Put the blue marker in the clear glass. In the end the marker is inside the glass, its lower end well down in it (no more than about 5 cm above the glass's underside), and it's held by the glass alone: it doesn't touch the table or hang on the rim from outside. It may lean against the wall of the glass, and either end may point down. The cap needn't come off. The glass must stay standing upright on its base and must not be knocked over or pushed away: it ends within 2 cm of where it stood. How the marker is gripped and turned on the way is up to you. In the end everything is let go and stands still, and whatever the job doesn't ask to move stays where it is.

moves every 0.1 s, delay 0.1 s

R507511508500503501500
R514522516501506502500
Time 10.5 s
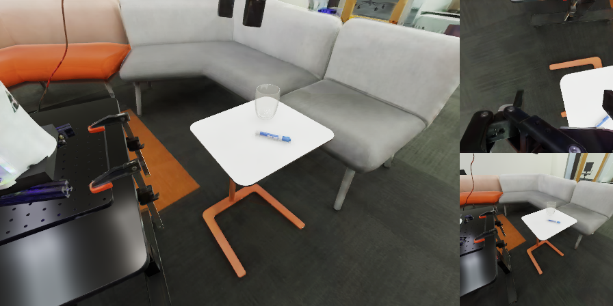C543 R503521334485598486464507593087e402412331

R520531524501509503500
R519527523501509503500
R523528525501509503500
R526529527501510503500
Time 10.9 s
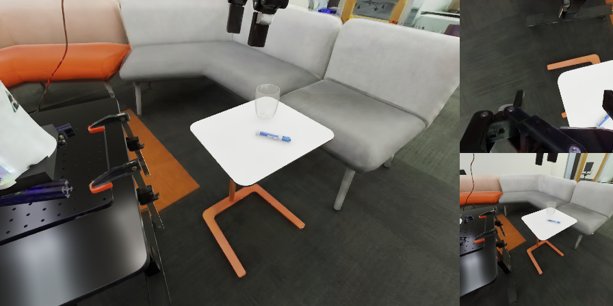C543 R506529338482598488470506595087e409414334

R529530530501511503500
R524524525501509502500
R525526526501509502500
R526527527501510502500
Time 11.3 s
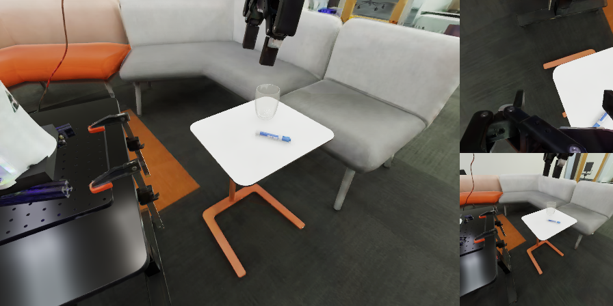C543 R512537345479597490477505597087e420417338

R529529530501511503500
R524524525501509502500
R526526526501509503500
R527528528501509503500
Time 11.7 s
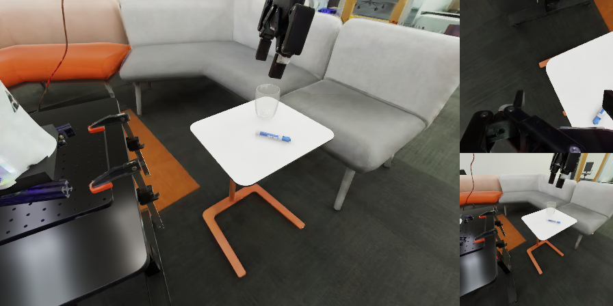C543 R517544351477597493485504599087e429421341

R529530531501510503500
R524524526501508503500
R524526526501509503500
R525527528501510503500
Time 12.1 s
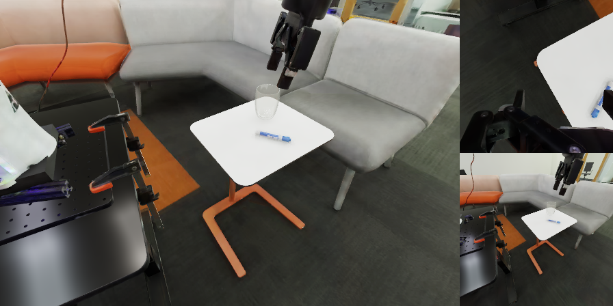C543 R524552358474597495492503600087e438427345

R528530530501511503500
R522524525501509503500
R523527526501509504500
R523528528501509504500
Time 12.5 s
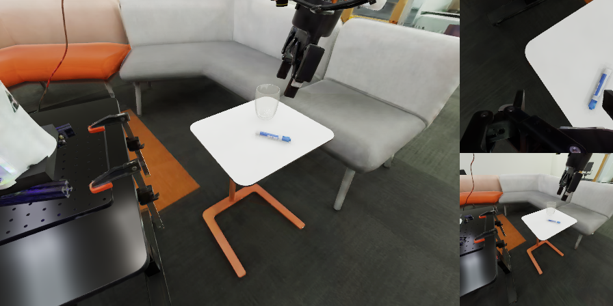C543 R530560365473596498500502600087e446434348

R525530531501511505500
R520524525501509505500
R520527526501509505500
R521529527501510505500
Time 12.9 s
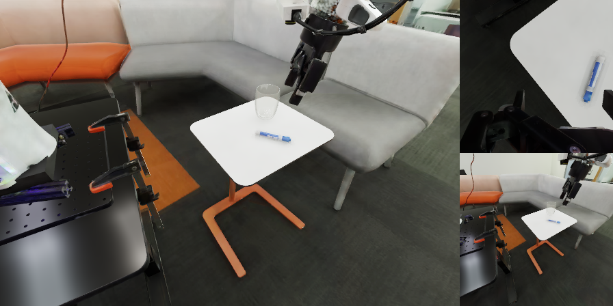C543 R536569372471596502509501600087e454444351

R523532530501511505500
R519526525501509505500
R519529525501510505500
R520531526502511505500
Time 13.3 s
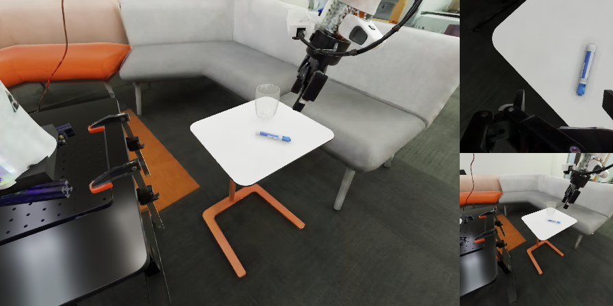C543 R541576378469595504516501599087e460453353

R522534528502512506500
R517528523502510505500
R517532522501508505500
R516535523502507504500
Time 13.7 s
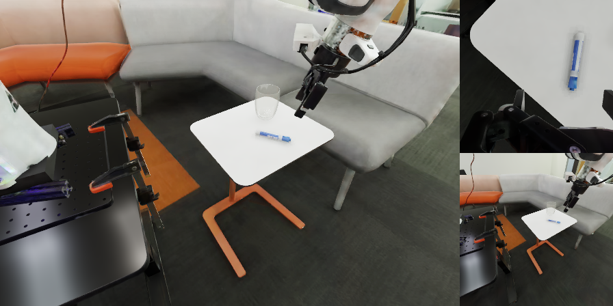C543 R546585384467594508525500597087e465464355

R516537524502507504500
R513532521502506504500
R510530516502505503500
R507527513502504503500
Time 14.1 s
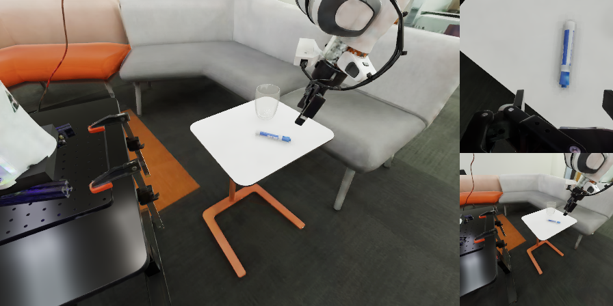C543 R550594389466594510529501596087e468476357

R505523511502503503500
R503520509501503503500
R502517508501503503500
R501514507501502503500
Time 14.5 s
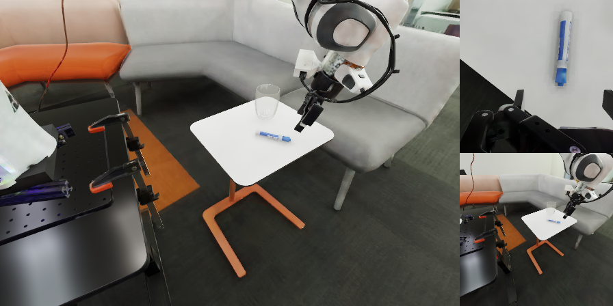C543 R551602391466594510530501595087e470485357

R500511507502502502500
R499510506502502502500
R499509506501502502500
R500510506501502502500
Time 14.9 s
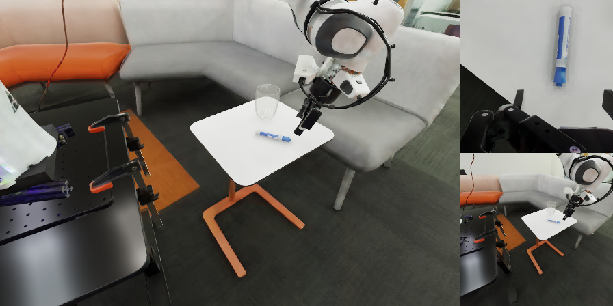C543 R551605392466594510530501595087e470489358

R500508505501502502500
R499506504501502502500
R498503503501502503500
R497501503501503503500
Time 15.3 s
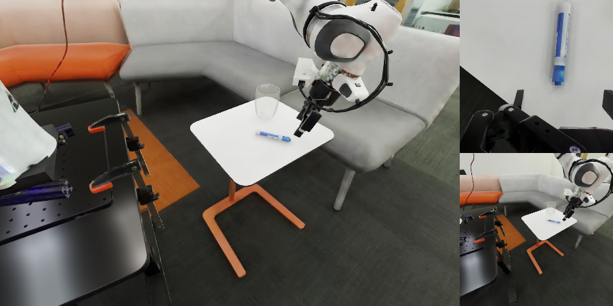C543 R552607393466594510530500595087e470491358

R497500503501503503500
R497500503501502503500
R497500502501502502500
R499501502
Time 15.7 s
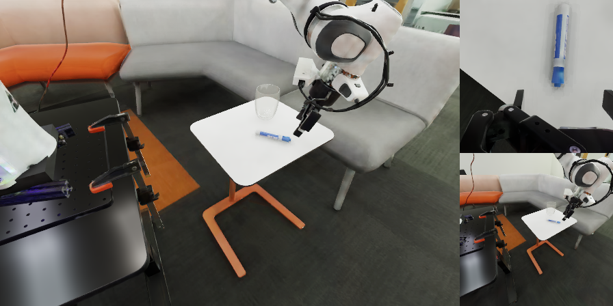C543 R552607393465593511531501595087e470493357

hold
hold
hold
hold
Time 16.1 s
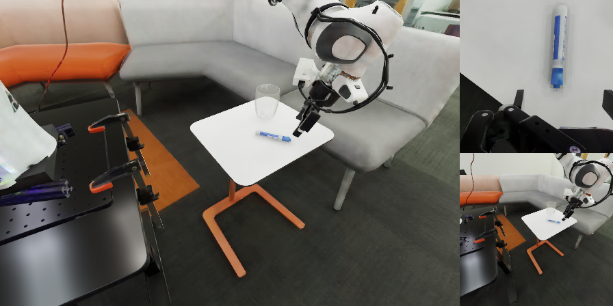C543 R551607394465593512532500595087e470494357

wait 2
R493513502500502500500
R487527505500504500500
R485533505500505500500
R485535504500503499500
R488532504
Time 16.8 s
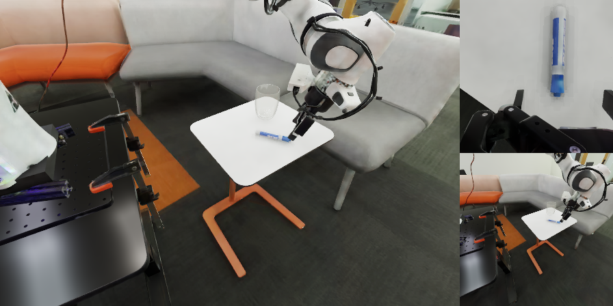C543 R548614395463592514536500593087e470496357

R492520503499501498460
R496510502499500498460
R499504501499500498460
R500501501499500498460
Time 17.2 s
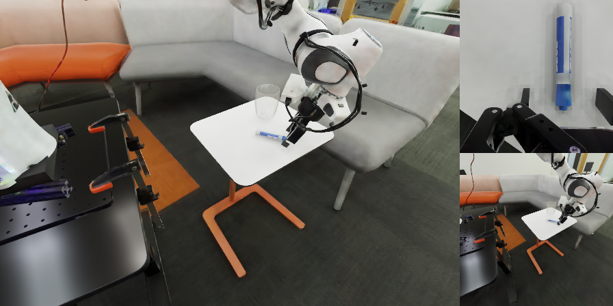C543 R546619396463592514536500593071e470498358

R500501500499500498460
R500501500499500498460
R499500500499500498460
R498499499499500499461
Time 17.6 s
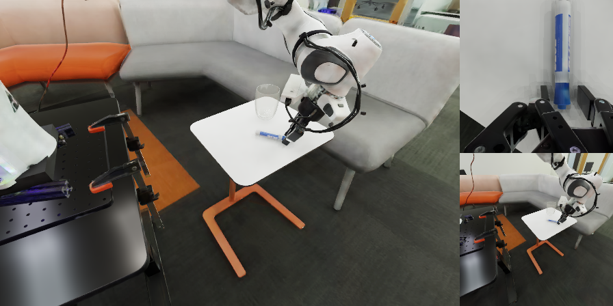C543 R547620396465593514537499593029e470497358

R497498499499500500471
R497499498499500500480
R498499498499500500482
R499499498499500500482
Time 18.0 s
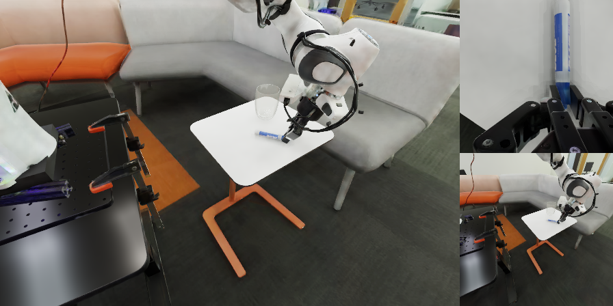C543 R546620396465593514537500593017e470496358

R500499498499500500483
R501499499
hold
hold
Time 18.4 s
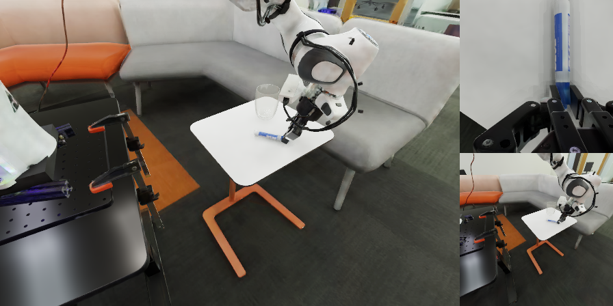C543 R546620396465593513537500593017e470495359

hold
R501483502500499498490
R501466502499499495490
R498445506496499491490
R493429509494499488490
R487422515492499484490
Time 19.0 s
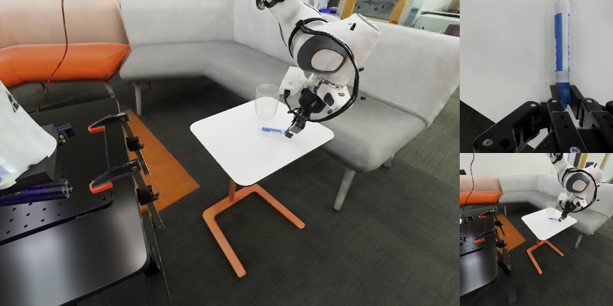C543 R549612397472595512537499593017e468486361

R480421518490499481490
R476430519489499479490
R473438518488499478490
R474448518488499477490
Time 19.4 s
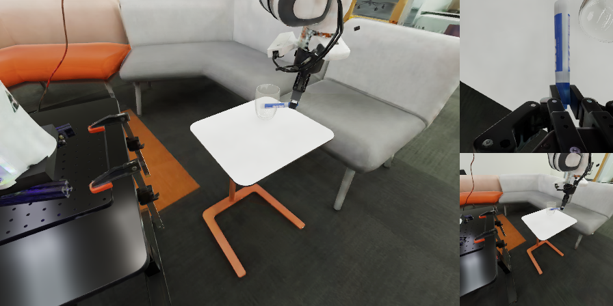C543 R549590405493600505538498593017e458462368

R477455519488498477490
R480461520488498476490
R483465522488498476490
R486468524489498476490
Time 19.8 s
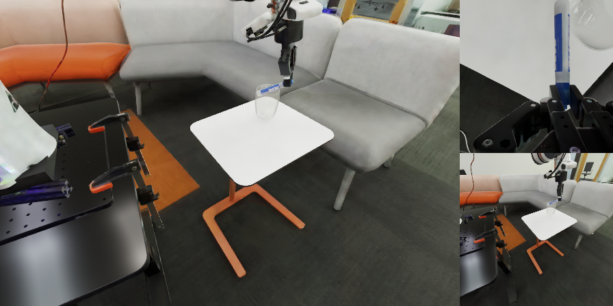C543 R544576411517598494539499592017e443447377

R488470525489497476490
R490473526489497476490
R492474527488497475490
R494477528488497475490
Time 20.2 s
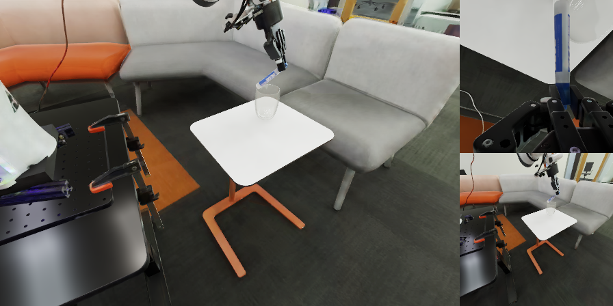C543 R540567418541590484539499592017e427443387

R498480530487496474490
R501483532487496473490
R503485532486495472490
R504485533485495472490
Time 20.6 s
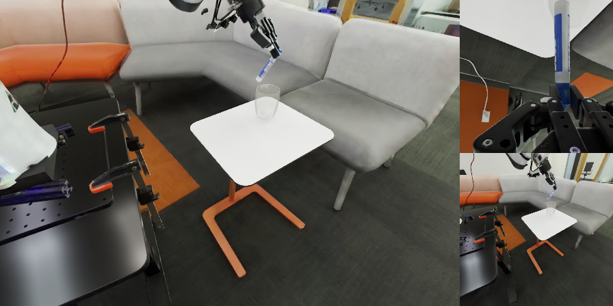C543 R536559423560576475541498591017e410447397

R505486534485495472490
R507491529487495479490
R508496522490495486490
R510500517492495492490
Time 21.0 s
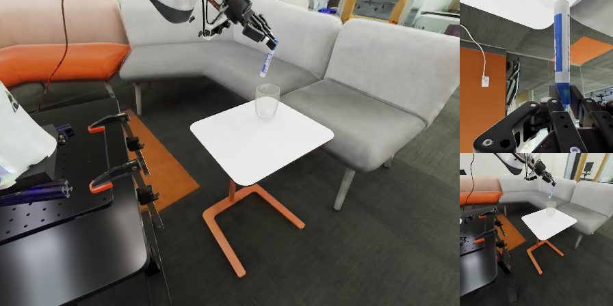C543 R534554428576557469540496592017e394460407

R511501515493496496490
R510501516494496498490
R507502518495495499490
R505503517496496499490
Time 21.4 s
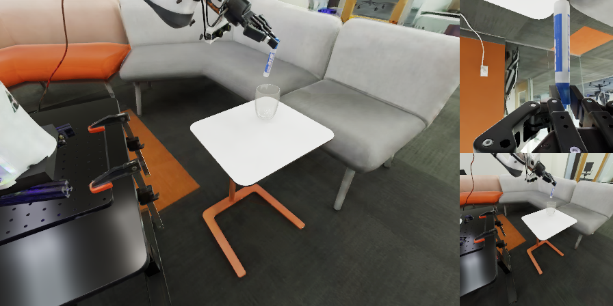C543 R536554428578554469539497592017e392464409

R504504513497497500490
R502505509
R501504505
R500502502
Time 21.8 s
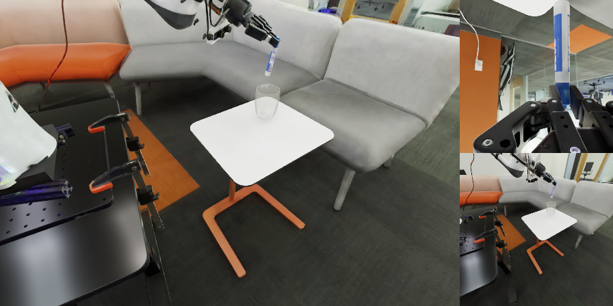C543 R537554432580552469536500593017e393465410

hold
R498500499
R497500499
R497500499
R497500499
R497500499
R497500499
R498499499
R498499499
R497514499
R497529499
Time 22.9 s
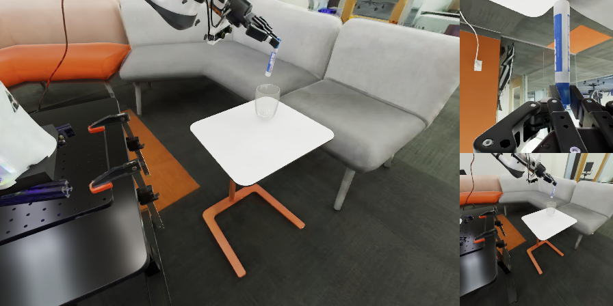C543 R538555432579552469536500593017e394466410

R497540499
R501547499
R505550500
R509550502501500497490
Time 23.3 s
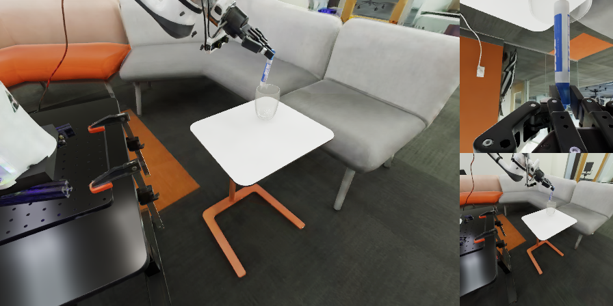C543 R534565432577555468537502593017e395469411

R511552504501499497490
R512553504502499497490
R512552504502499497490
R512548504502499497490
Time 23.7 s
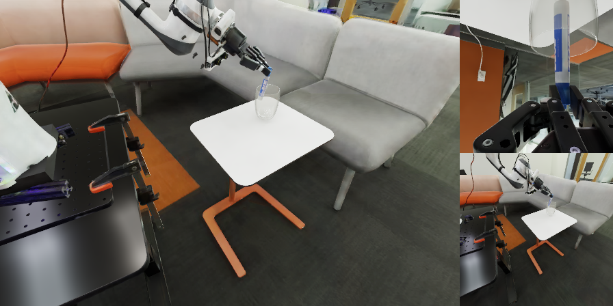C543 R534578431577555468537503593017e396478413

R512545503502499497490
R512532503502499497514
R512521503502499497513
R511513503502499498513
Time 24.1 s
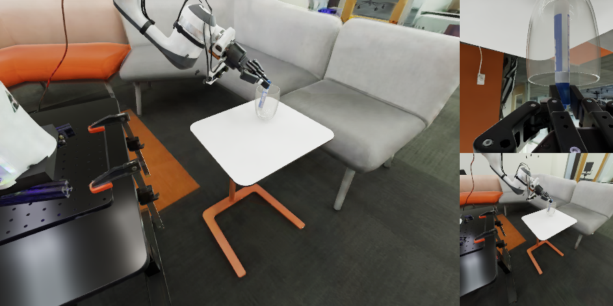C543 R534589432578554468537502593024e398486414

R510509502502499498506
R509508501
R508508500
R508507499
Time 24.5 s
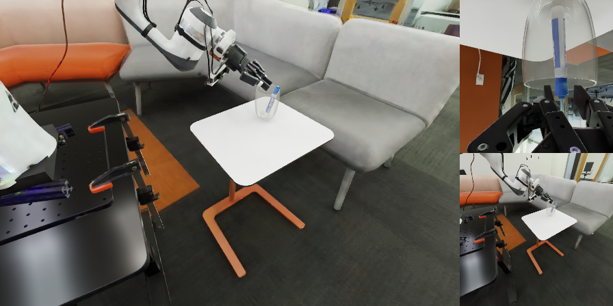C543 R535590432578554468537501593030e399488414

R506505499
R505502500
R502499501
R500497502
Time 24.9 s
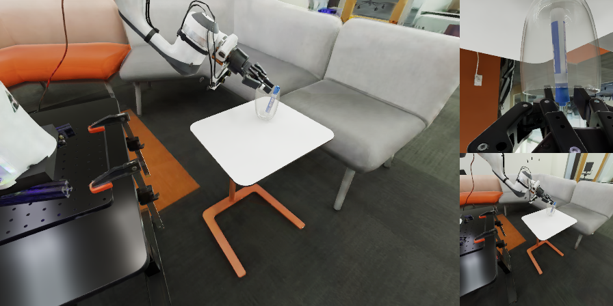C543 R537592432579553469536500593030e399491414

R493485504
R486473505
R474454508500501501540
R462440508500501502540
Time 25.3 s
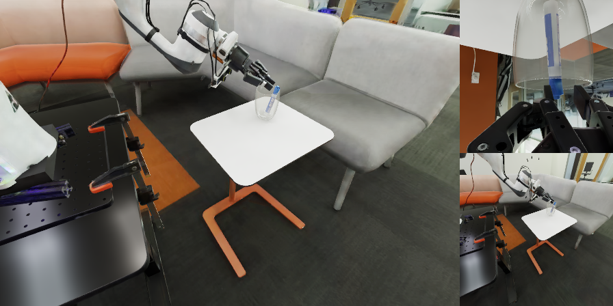C543 R538588434581551470535499594031e398490414

R463451502499502503540
R467468494498503505540
R475487487497503505537
R484497485497502505528
